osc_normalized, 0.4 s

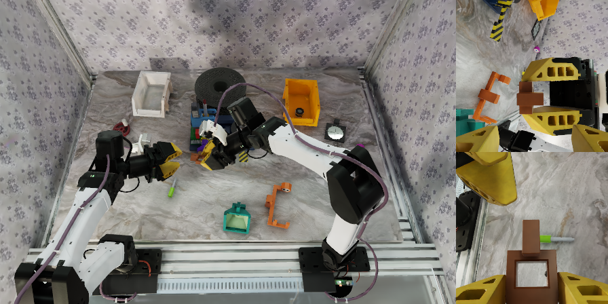R 253 68 180, -16 84 -52, 94 -3 -33, 30. L 239 146 206, 38 -85 -36, 32 -25 92, 43. Camera -161 -6 947, 49 1 -87, -1 -100 -1

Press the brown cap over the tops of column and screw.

[0.003, 0.005, 0.008, 0.013, -0.007, 0.005, 0.65, 0.019, -0.097, -0.041, 0.012, 0.008, 0.023, 0.10]
